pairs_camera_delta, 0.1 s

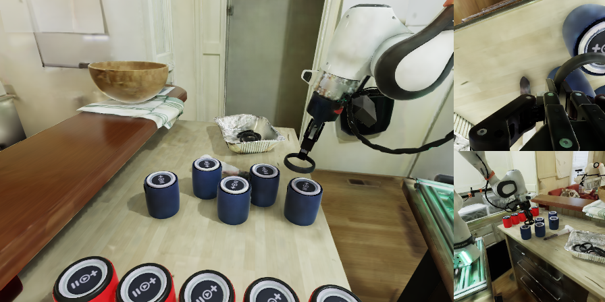R 202 8 646, -19 81 55, -45 43 -78, 7. Camera 440, 4 -89 -45

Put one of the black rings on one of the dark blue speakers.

position x=+8 y=+9 z=-21 rotation rx=-0.3 ry=+1.1 rz=+0.4 grip=-7
